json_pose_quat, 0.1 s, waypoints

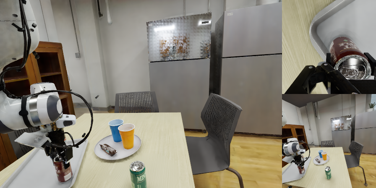R 395 180 79, 0 0 -100, 9 100 0, 59. Camera -16 -327 485, 93 30 -24, 28 -96 -8
{"arm": {"position": [0.395, 0.180, 0.079], "rotation": [0.000, 0.047, 0.999, 0.001], "gripper": 0.059}}

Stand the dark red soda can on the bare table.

{"arm": {"position": [0.395, 0.177, 0.081], "rotation": [0.005, 0.046, 0.999, -0.003], "gripper": 0.019}}
